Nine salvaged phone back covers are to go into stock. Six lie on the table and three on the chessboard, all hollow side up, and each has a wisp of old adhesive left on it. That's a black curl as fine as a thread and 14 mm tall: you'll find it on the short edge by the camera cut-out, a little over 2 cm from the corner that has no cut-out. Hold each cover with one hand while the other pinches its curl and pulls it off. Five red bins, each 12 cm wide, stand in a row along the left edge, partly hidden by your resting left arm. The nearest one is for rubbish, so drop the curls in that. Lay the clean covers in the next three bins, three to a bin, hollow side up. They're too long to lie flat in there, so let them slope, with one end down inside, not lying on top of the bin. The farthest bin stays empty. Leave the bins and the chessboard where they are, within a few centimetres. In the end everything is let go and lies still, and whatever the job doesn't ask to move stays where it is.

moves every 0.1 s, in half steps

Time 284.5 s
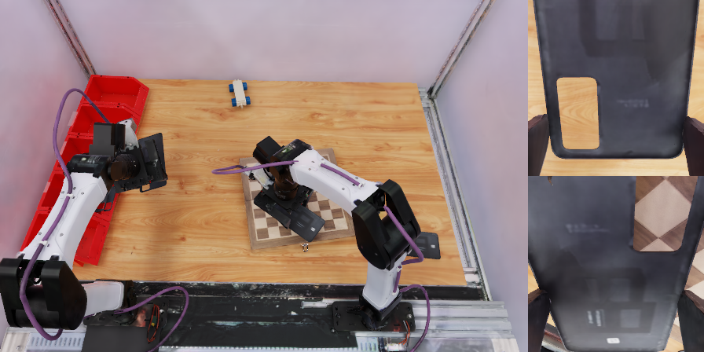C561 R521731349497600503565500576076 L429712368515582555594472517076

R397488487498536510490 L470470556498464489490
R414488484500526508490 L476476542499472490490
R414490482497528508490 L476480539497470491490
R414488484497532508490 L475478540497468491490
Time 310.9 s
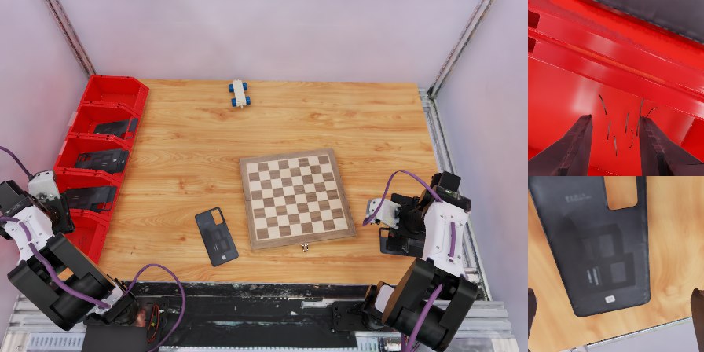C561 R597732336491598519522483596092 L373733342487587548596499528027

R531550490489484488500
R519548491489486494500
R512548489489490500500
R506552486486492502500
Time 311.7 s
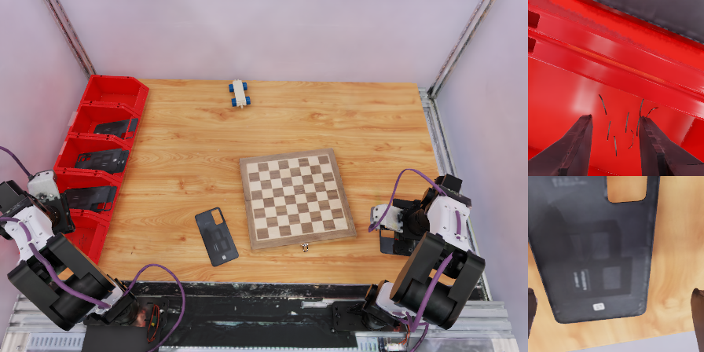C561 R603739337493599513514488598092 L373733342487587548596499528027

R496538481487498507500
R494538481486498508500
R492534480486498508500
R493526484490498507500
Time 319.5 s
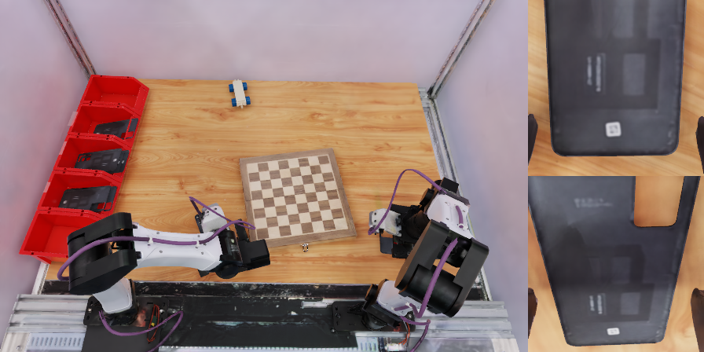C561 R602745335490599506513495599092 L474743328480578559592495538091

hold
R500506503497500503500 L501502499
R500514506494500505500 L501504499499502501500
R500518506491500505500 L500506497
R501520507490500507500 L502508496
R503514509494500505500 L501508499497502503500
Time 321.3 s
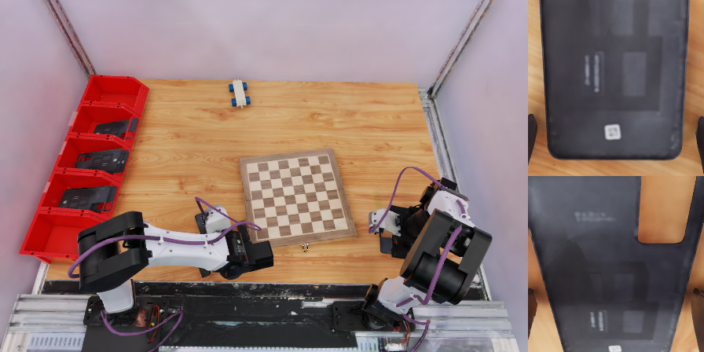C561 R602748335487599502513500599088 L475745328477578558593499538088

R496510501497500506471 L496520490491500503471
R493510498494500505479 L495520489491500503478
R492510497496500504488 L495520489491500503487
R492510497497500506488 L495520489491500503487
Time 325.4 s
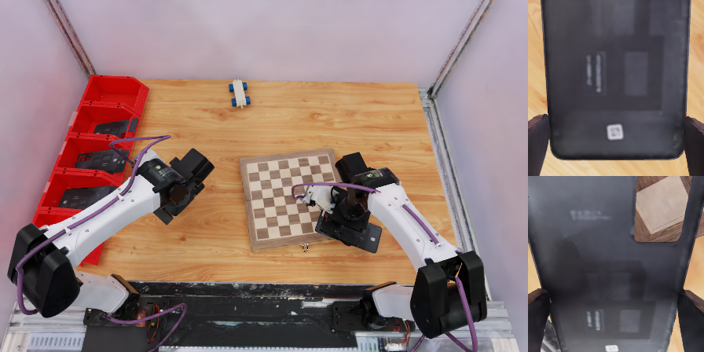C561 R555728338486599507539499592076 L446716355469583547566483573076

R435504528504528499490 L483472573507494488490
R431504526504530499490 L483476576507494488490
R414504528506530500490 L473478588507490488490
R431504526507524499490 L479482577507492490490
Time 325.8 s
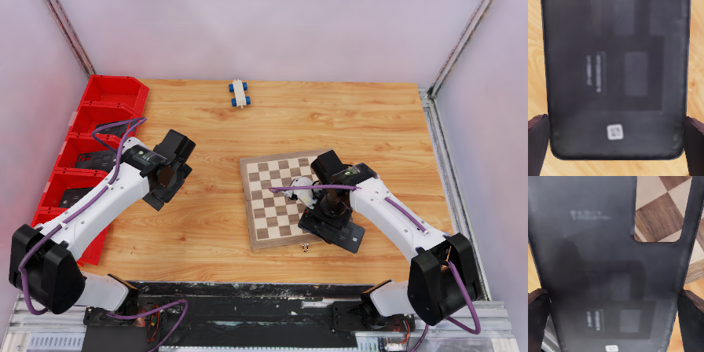C561 R544728339485599507546501589076 L440713363469584545558480579076

R430506527507526499490 L482484577507494490490
R425504529507528499490 L479482580507494490490
R408504531506528500490 L468478595509490489490
R427506527507524499490 L475480584509492492490
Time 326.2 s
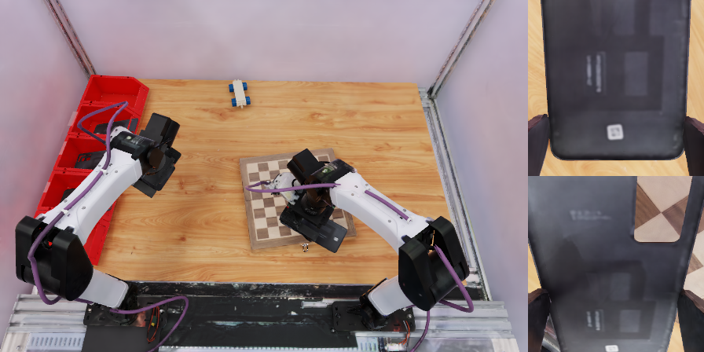C561 R532728340485599507553502584076 L433712372468585542550478584076

R427508527508526500490 L476482583509494492490
R424506524508526500490 L475480584509494492490
R407506527507528502490 L464478594509490489490
R423508526507522502490 L469482581509492492490
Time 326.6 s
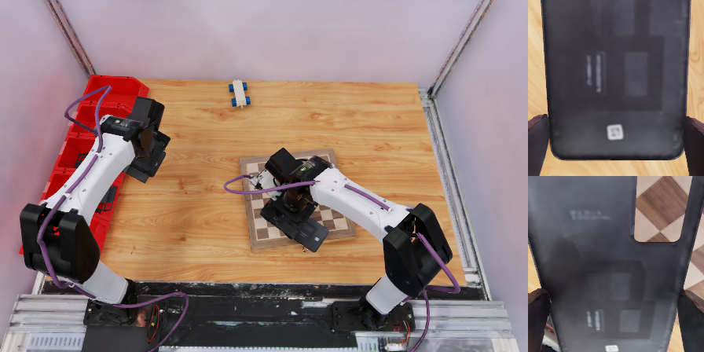C561 R521727341485599508560503580076 L427711381467586540543476587076

R423510526507524502490 L470484580509492492490
R421508524507526502490 L469484581509492492490
R404506526507526502490 L460478595509488492490
R421508521507522499490 L463486578507490493490
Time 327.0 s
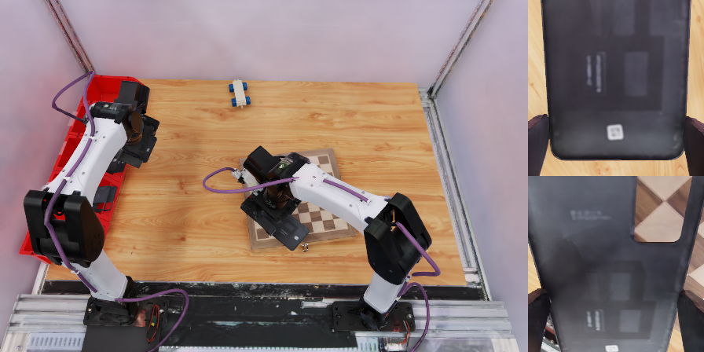C561 R509727343484598509567504574076 L421709391467586539534472590076

R426512520507522499490 L464488572504490493490
R426512517506524497490 L464490570503490492490
R412510520506526500490 L453484585505486490490
R427512516504522499490 L459490571504488493490
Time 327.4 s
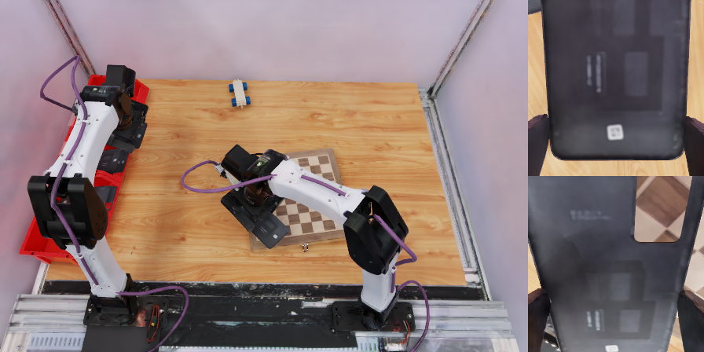C561 R496727345482598511572505569076 L414707400467587537526471592076

R430514513503522497490 L461498567502488493490
R430512513504524496490 L464500567502486493490
R415510517506524497490 L453498582505482490490
R430516510506520497490 L461502567503484492490
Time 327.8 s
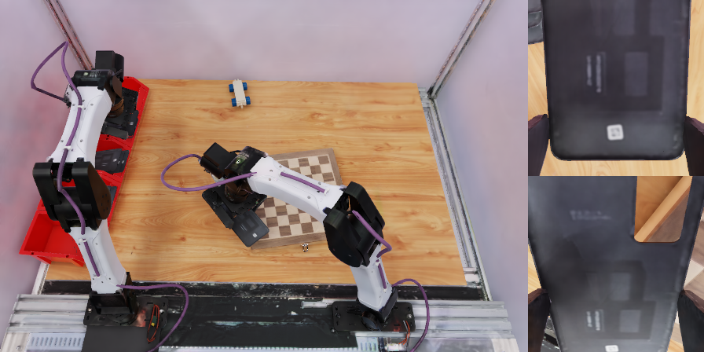C561 R484727347481597512578507563076 L407706410467588535518470594076

R435528509503520494490 L461510555502486493490
R436538511500522492490 L469510548502488493490
R424544516502522490490 L468508557503488492490
R440544509502518490490 L473508550504490493490
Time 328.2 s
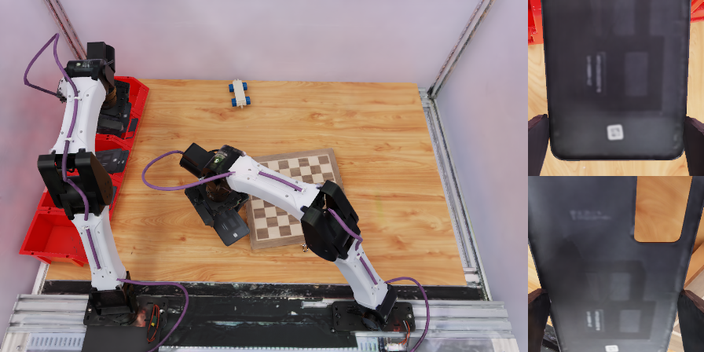C561 R473730349482598512582508557076 L402707416467589533511469595076

R460552501500514486490 L475512540503490494490
R476550501500512486490 L483512529502492496490
R477548508502510487490 L488506531504494496490
R479552506503508489490 L488508531504496496490
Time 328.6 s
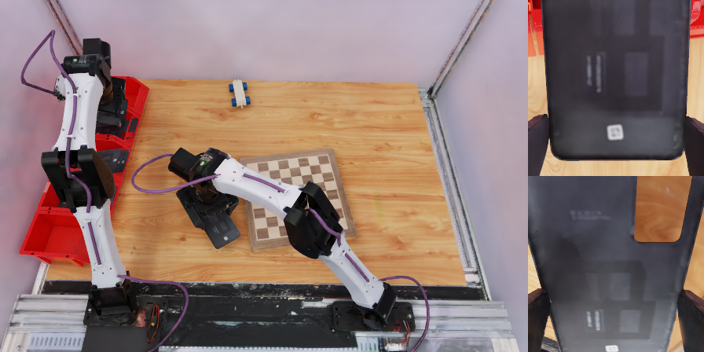C561 R468735349486599510584507553076 L400708419467589531507470595076

R484548504505506487490 L486510526503496497490
R489542502506504489490 L489508524
R490536504506504489490 L492506521
R491534505505504490490 L495504518
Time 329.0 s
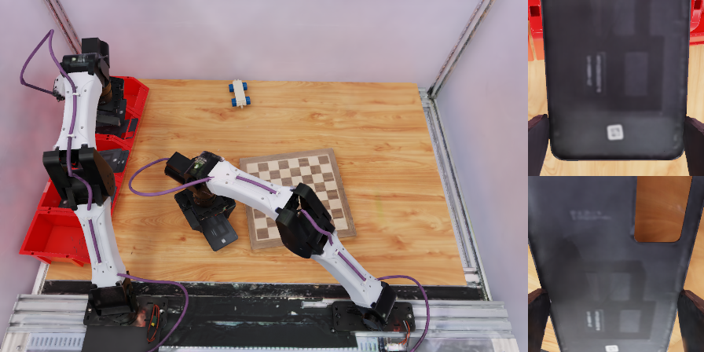C561 R467739348489599508585505552076 L398709420468590530505471595076

R491536505505504490490 L497502520
R493538504505504490490 L495502521
R497536503505502490490 L497506520
R497528503506502492490 L497506517
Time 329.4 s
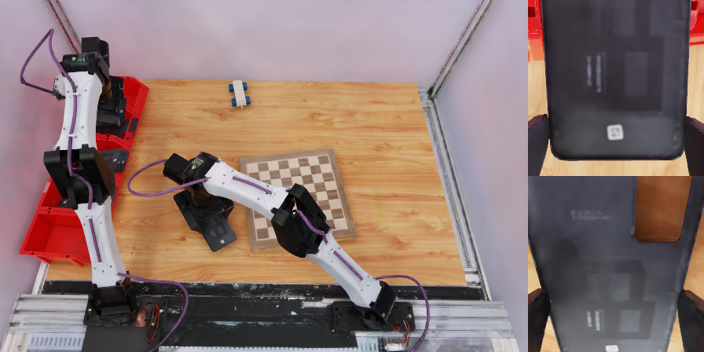C561 R466742349491599507585504552076 L398709421468590530505470595076

R497522503507502493490 L497504514
R497518503507502493490 L498496513
R496518504509502495490 L498492510
R496518504509502495490 L498494507
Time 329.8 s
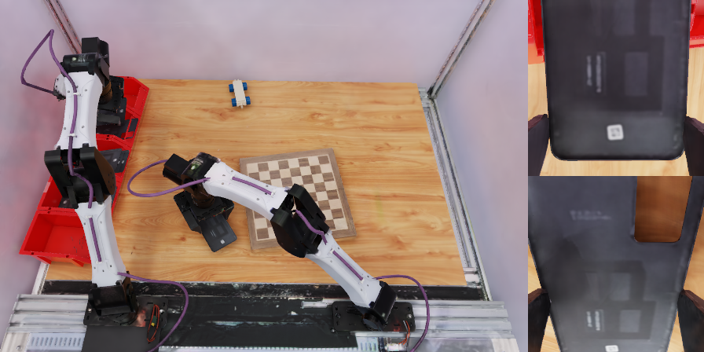C561 R466742349492599508586503552076 L398710422468590531505469595076

R497520503506502495490 L498496504
R497516503504502496490
R497510506
R496500507
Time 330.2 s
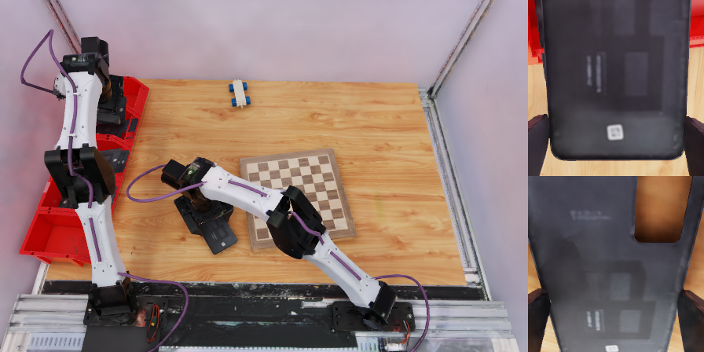C561 R467746348496599509586499551076 L398710423468589531505468595076

R493492507
R496492504
R499496501
hold
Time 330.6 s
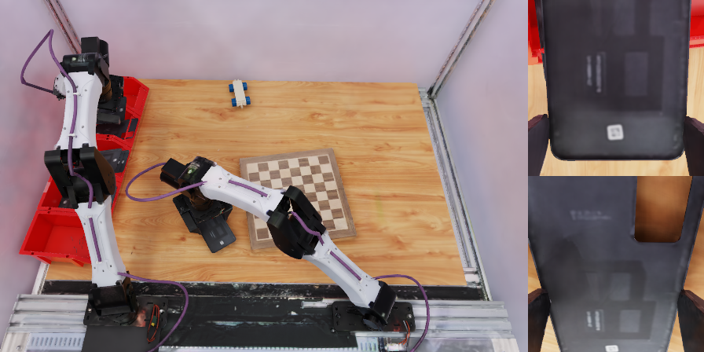C561 R466745349494599511586500551076 L398710423468589531505468595076

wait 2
L500516500496500498490
L501532501493500498490
L501554504489500497490
L503570506486500497490
L503574506485500498490
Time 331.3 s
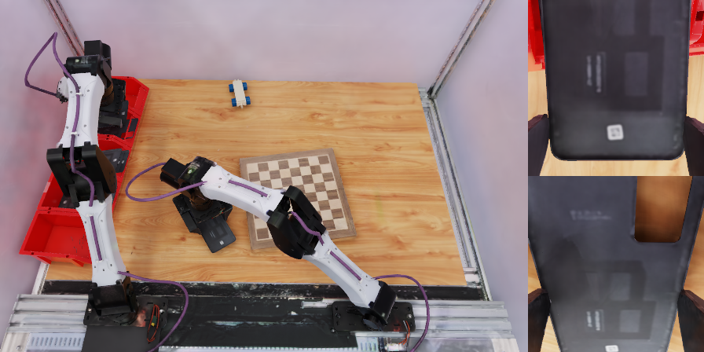C561 R466745349494599511586500551076 L398716423469591527504473596076

L501552504490500498490
L501538504493500498490
L501528504494500500490
L501530504
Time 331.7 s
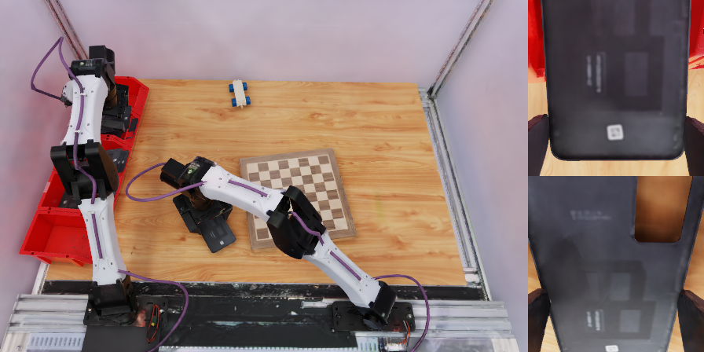C561 R466745349494599511586500551076 L398721423469592525504476597076

L501536504492500500490
L501536501492500500490
R500496500 L501532501492500500490
R499496499 L503532494490500498490
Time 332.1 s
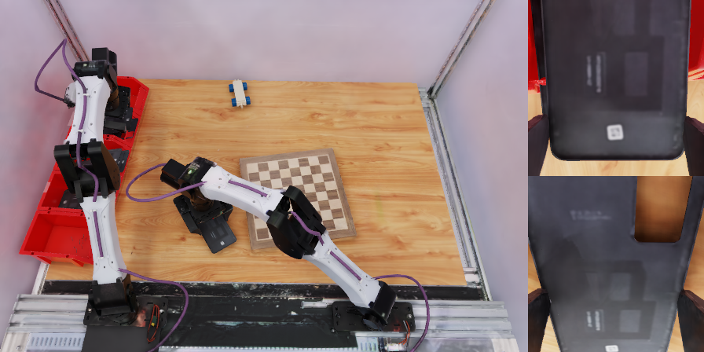C561 R466745349495599510586499551076 L398724425469592523504477597076

R497496500 L503528494492500500490
R499496501 L503524492492500500514
R499494501 L503520489492500500510
R499494501 L503518489492500500508
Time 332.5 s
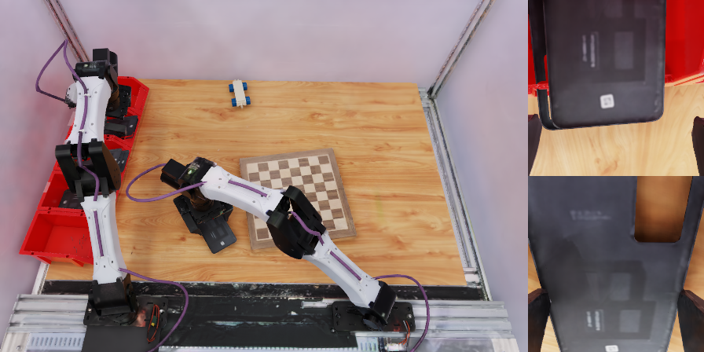C561 R466745349495599510586499551076 L398725425469592523504477597086

R497494500 L503518489492500500500
R499496501 L503518489492500500500
R499496501 L503518489492500500500
R499496501 L503516492494500500500
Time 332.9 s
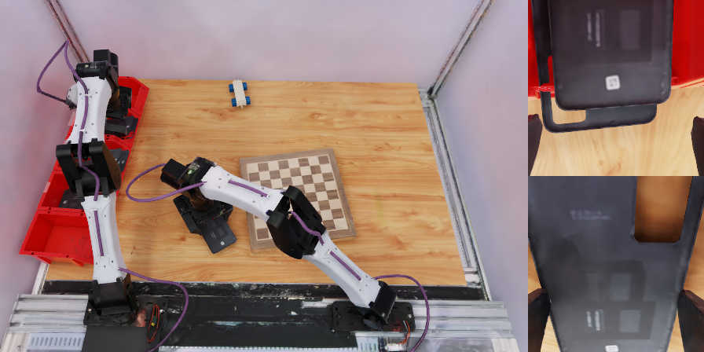C561 R466745349495599510586499551076 L398727425470593521504479598085

R499496501 L502510493
R499496501 L502504496
R499496501 L502502496
R499496501
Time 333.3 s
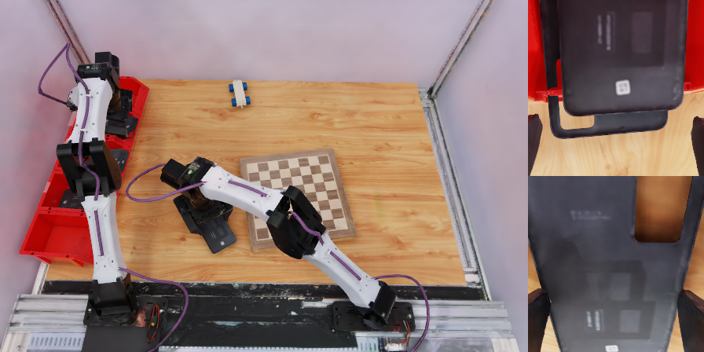C561 R466745349495599510586499551076 L398728424470593519504481598085

R499496501 L501494501
R499496501 L500492503
R499496501 L498490504
R497496500 L498488504
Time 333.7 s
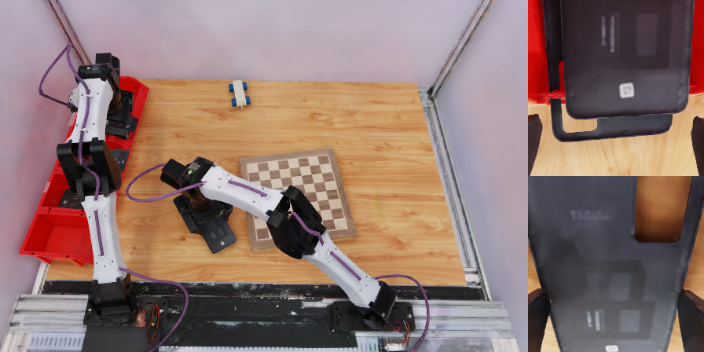C561 R466745349495599510586499551076 L398729424470594519504482598085

R499496501 L498488504
R499496501 L500488503
R499496501 L499484501
R499496501 L499486501
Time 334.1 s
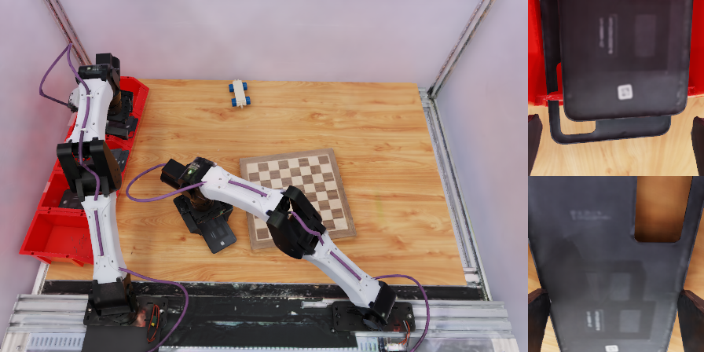C561 R466745349495599510586499551076 L398730424470593519504481598085

R497496500 L499486501
L499488501
L500492500
hold
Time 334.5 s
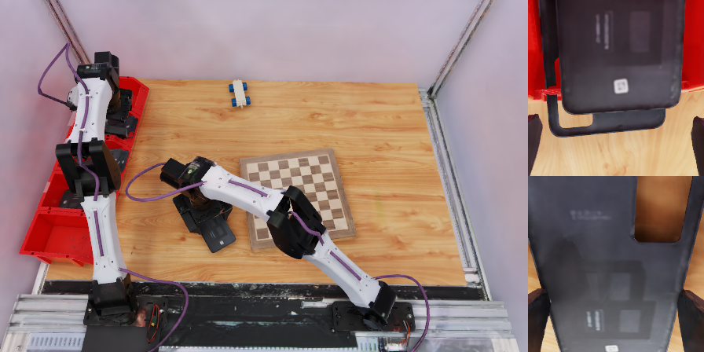C561 R466745349494599511586500551076 L398728424470593520504480598085

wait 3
R501506499 L516486496499504501500
R500510500 L534470493499506501500
R500514500 L552464479501522504500
R500518500499500499490 L569460468503538506500
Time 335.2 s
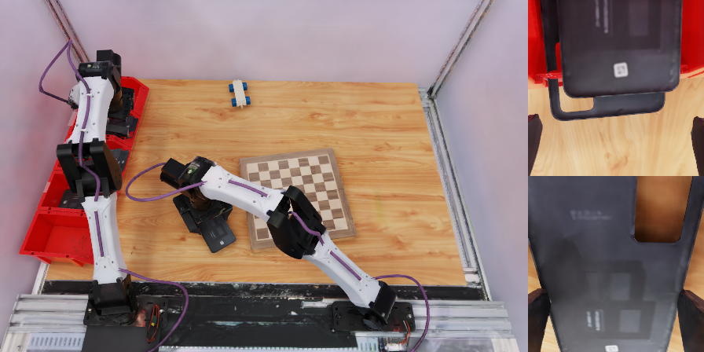C561 R466745349494599511586500551076 L401726422470593520507481598085

R500520500 L571470459504550507500
R500522500 L559474472511558509500
R500524500 L549494482511560509460
R500524500 L546514485508564509460
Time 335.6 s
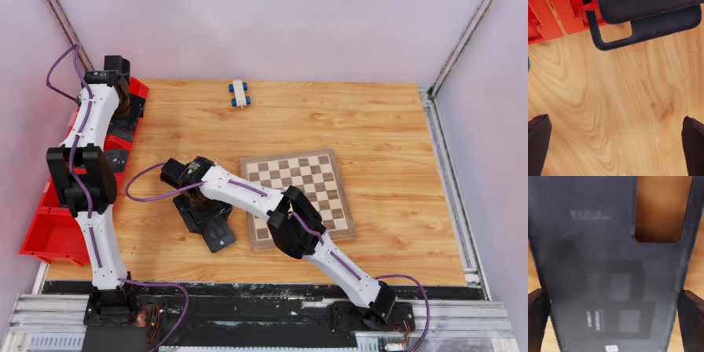C561 R466745349494599511586500551076 L409720413471591529530480593061

R500528500499500496514 L549520485508566509460
R501530499 L551520485510568507475
R503530500504500499500 L553514483511568506480
R504530499510500502492 L553508486511568506491
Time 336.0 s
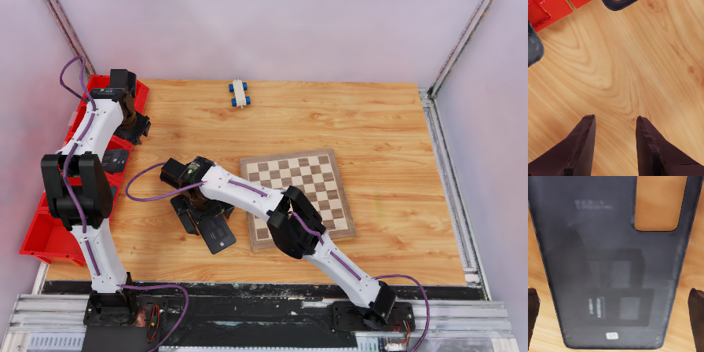C561 R466746349494599511586500551088 L414723406477590537555480581023

R506530495522500509491 L553508486511568506500
R504520496535500517493 L554512485511570506500
R494512500544498524500 L554516479508570506500
R486514505550500527500 L556514478508570506500
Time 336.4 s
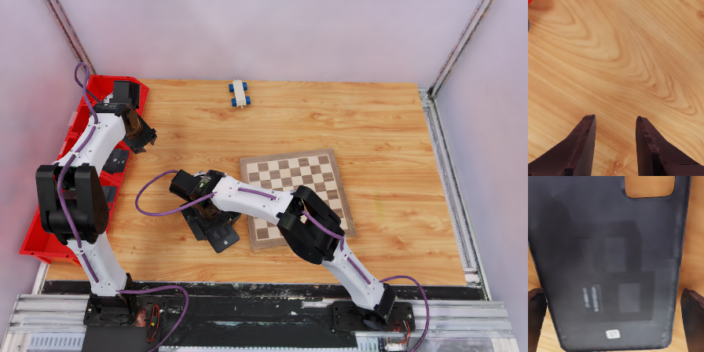C561 R470746346488597521585499553080 L419724400485588545576481562023

R480520513553502530500 L556514478510570507500
R484524515554504529500 L556514478511570506500
R485522516554504529500 L556514475511570506500
R487524515554504529500 L557514476510570505500
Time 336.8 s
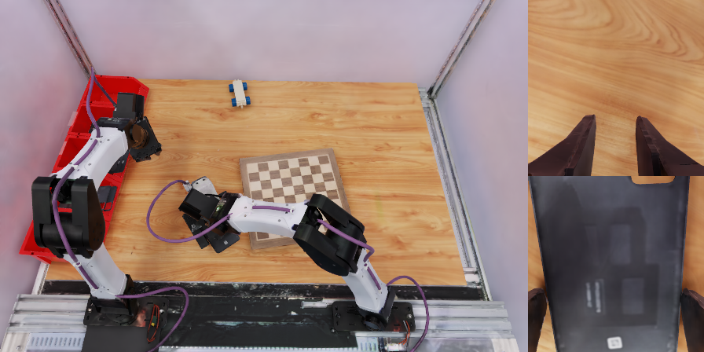C561 R470746345475588541584498554080 L424725394495586551591483538023

R490528512553504527500 L559514475508570506500
R494532511551502526500 L560516474508570506500
R498536510552502523500 L559518469508570506500
R505540509552502520500 L558518468508570506500
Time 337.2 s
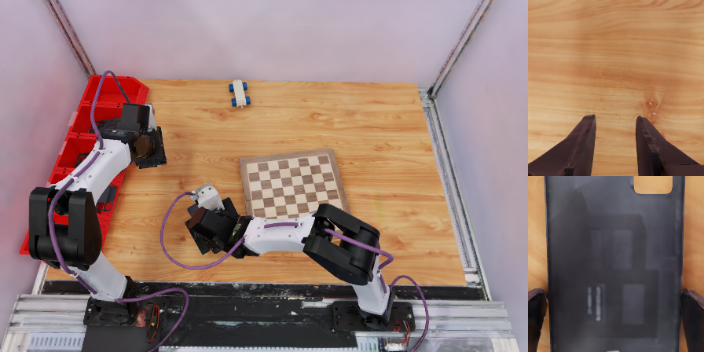C561 R468745346462571560585500553080 L430726388506585552599487511023

R511544506548502516500 L558516468508570506500
R520548503542500510500 L559516469510570505500
R531562498526500495500 L559518467507570504500
R541576491512500483500 L559522464507570504500
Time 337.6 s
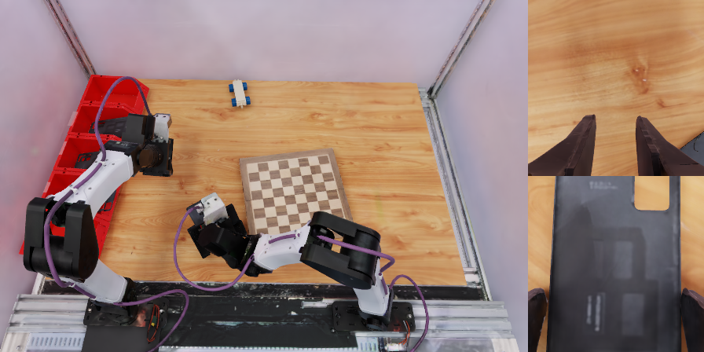C561 R467744347455554571584500554080 L435727381516584551598491483023

R550590486502500473489 L559522464507572504500
R560602482497500467489 L559526464507572504500
R561602481495500466492 L559526464507572504500
R561602481495500466494 L558528462507570502500
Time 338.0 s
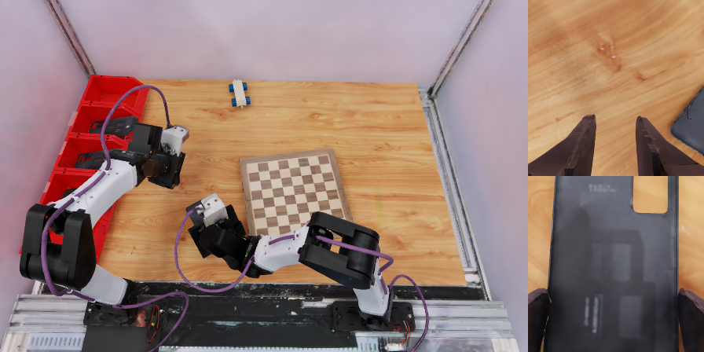C561 R466744347454552572584500554076 L441730375527584547590496456023

R561602481494500464494 L558532462507570502500
R561602481494500464494 L555532465507568502500
R561602481494500464504 L546526476506554500500
R561602481494500464500 L542526480504550499500
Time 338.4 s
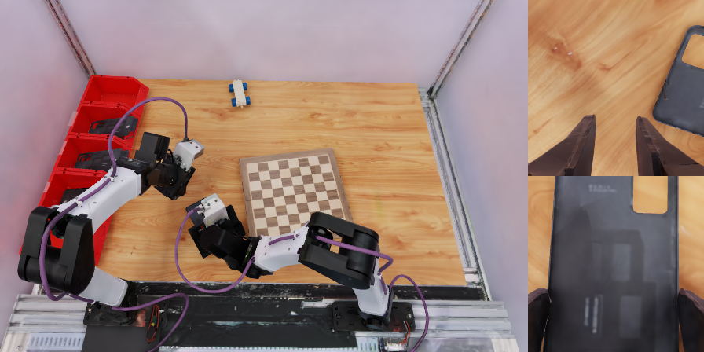C561 R466744347454551572584500554076 L445733370534585541576501435023

R561600481494500464500 L539524483504544499500
R561600481491500464500 L539526483503542497500
R561600481491500464500 L539526480502540496500
R561600481491498464500 L533522486500532494500
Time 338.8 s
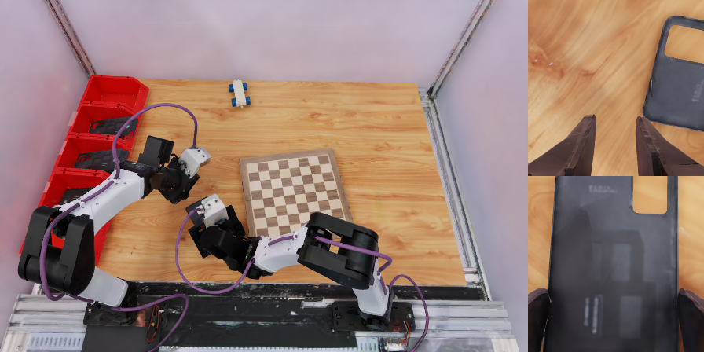C561 R466744347454551573584500554076 L447735368538585537566504425023

R561600481491498464500 L532522487500530494500
R561600481491498464500 L533524486500530494500
R561600481490500463500 L536526483499530496500
R561600481490500463500 L533526483499530496500
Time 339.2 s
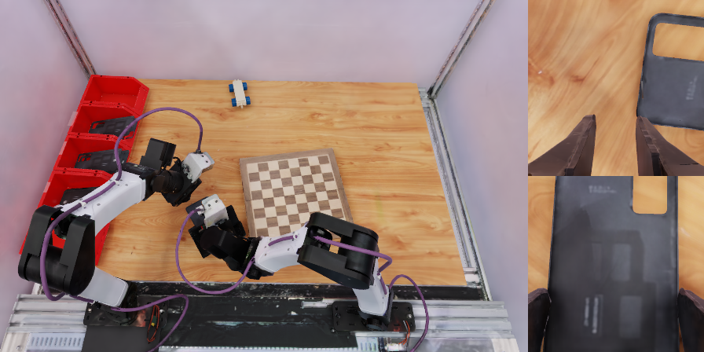C561 R466744347454550573584500554076 L448736367540585535559506420023

R563600479490500463500 L530522485497524494500
R560600479490500463500 L524522488496520493500
R560600479491500464500 L523520489496516493500
R560600479490500463500 L524520491496514493500
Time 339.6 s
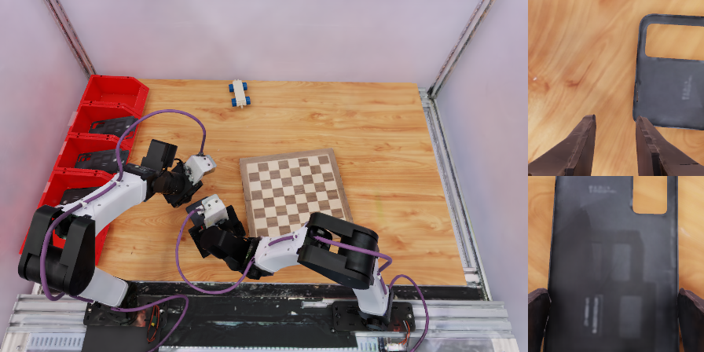C561 R466744347454550573584500554076 L449736366541585534556507417023

R561600481491500464500 L522520491495512494500
R561600481490500463500 L523518492495512494500
R561600481490500463500 L520518492495510494500
R561600481490500463500 L514518492493508496500
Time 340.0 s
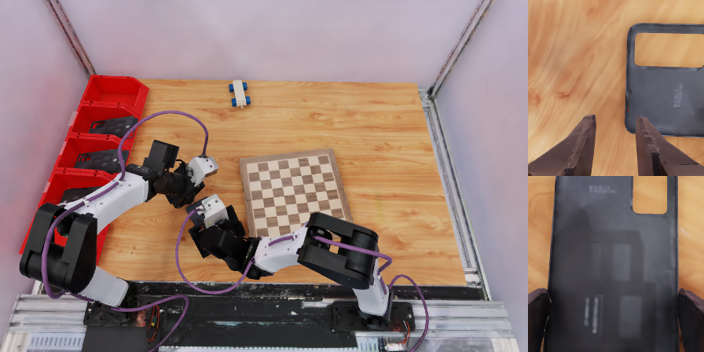C561 R466744347454550573584500554076 L451738366544584532553505415023

R561600481490500463500 L507512493494504497500
R561600481490500463500 L503506497
R560600479490500463500
R560600479491500464500
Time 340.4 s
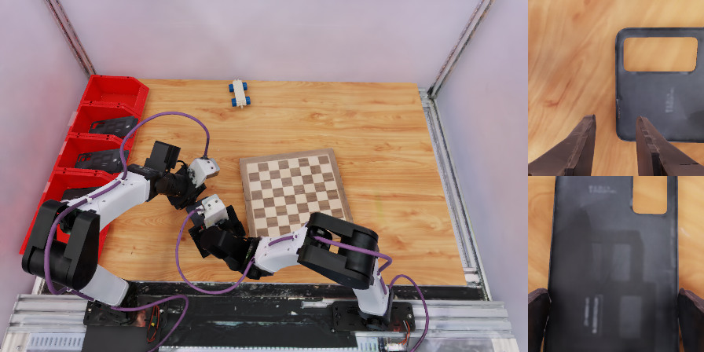C561 R466744347454550573584500554076 L452739365546584530551503414023

R560598479491500464500
R560600479491500464500
R561600481490500463500 L497508500497498503500
R561600481490500463500 L497516500494498503500
R561600481490500463500 L497520500493498504500
R560600479490500463500 L499514501
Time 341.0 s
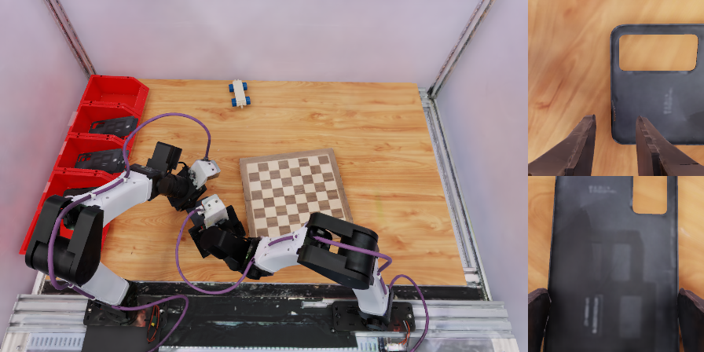C561 R466744347454550573584500554076 L452742364545585527551500414023

R560600479490500463500 L498508504
R561600481490500463500 L498506507499498501500
R560600479491500464500 L498510507497498503500
R560598479491500464500 L500512506
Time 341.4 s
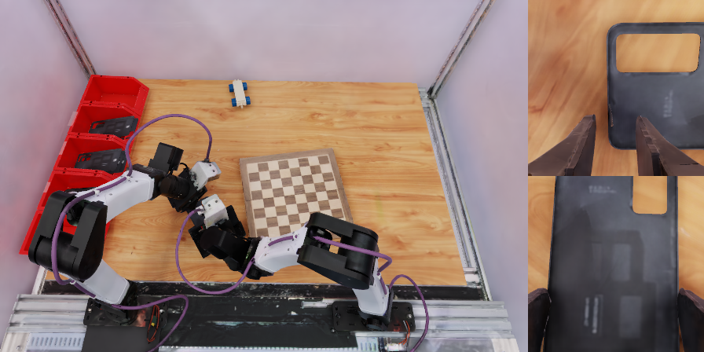C561 R466744347454550573584500554076 L451744364544587524551498414023

R560600479490500463500 L500506508
R561600481490500463500 L500498511
R561600481490500463500 L500494511
R560600479490500463500 L500494511
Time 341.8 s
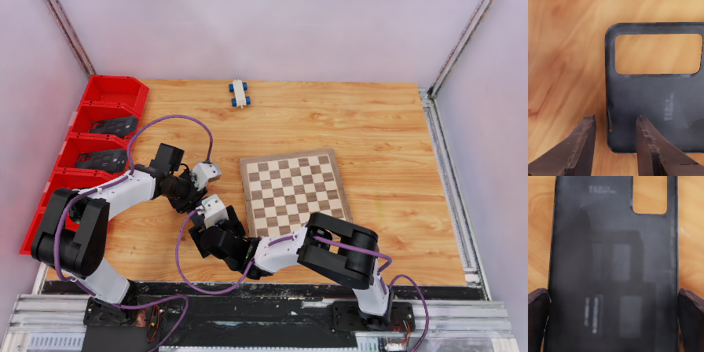C561 R466744347454550573584500554076 L451745364544587524551498414023

R560600479490500463500 L500494508
R560600479490500463500 L500494508
R560598479491500464500 L500494508
R559598481491500464500 L500494508
R560598479491500464500 L500494508
R560600479490500463500 L500494508
R561600481490498463500 L498496507
R561600481490498463500 L498498504
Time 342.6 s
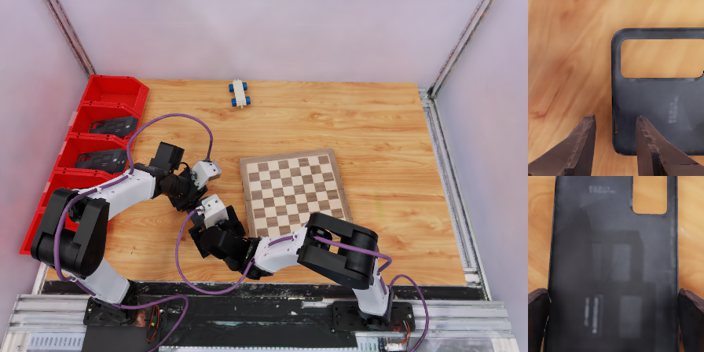C561 R466744347454550573584500554076 L452744365544586525551499414023

R560600479490498463500
R561600481490498463500
R561600481490500463500
R561600481490500463500
R561600481490498463500
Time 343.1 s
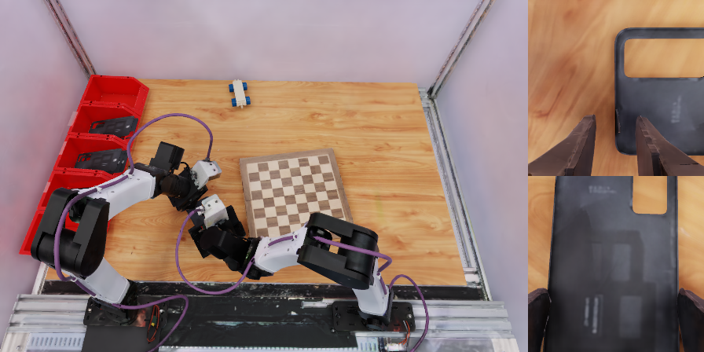C561 R466744347454550573584500554076 L451744365543587525551499414023

R561600481490498463500 L501500499497500500476
R561600481490498463500 L501500499497500500476
R563600479490498463500 L500500497497500500485
R560600479490498463500
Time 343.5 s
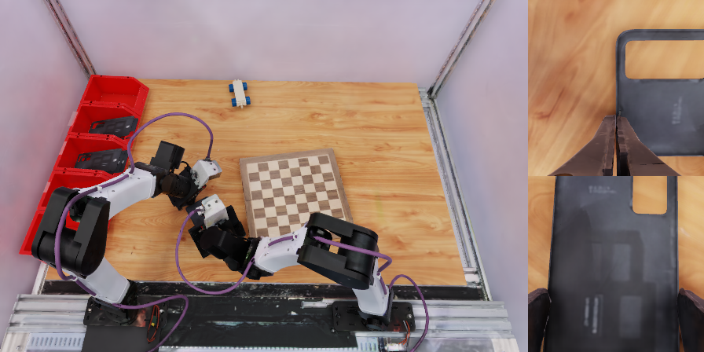C561 R466744347454550573584500554076 L452744365543587525551499414001

R561600481490498463500
R561600481490498463500
R561600481490498463500 L503496503501500499499
R563600479490498463500 L505490509503500497499
R560600479490498463500 L507482510507500496499
R563600479490498463500 L508474514510502493499
R561600481490498463500 L505464514513500493499
R561600481490498463500 L504452516517500492499
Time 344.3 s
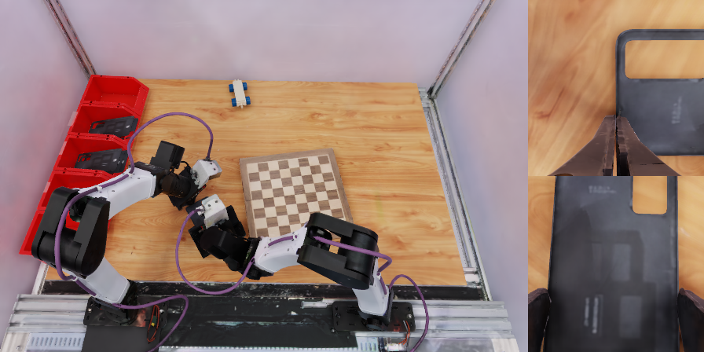C561 R466744347454550573584500553076 L452744365543587525551499414001

R563600479490498463500 L501442516520498492499
R562600478490498463500 L499436517523498492499
R560602477487498463500 L498446515519498494499
R559600478488498464500 L500464511514498495499
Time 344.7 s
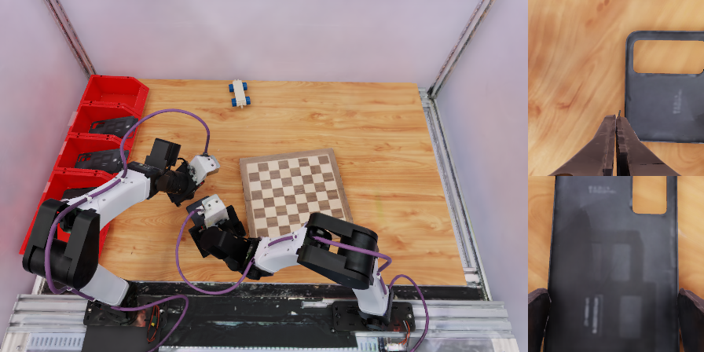C561 R466744347454550574585499553076 L452737367545584532552504414001

R559600478488498464500 L497484506506500497499
R559600478488498464500 L498490504
R559600478488498464500 L497490506
R559600478488498464500 L498490504
R559600478488498464500 L498490504
R559600478488498464500 L498490504
R559600478488498464500 L500490503
R559600478488498464500 L500492503
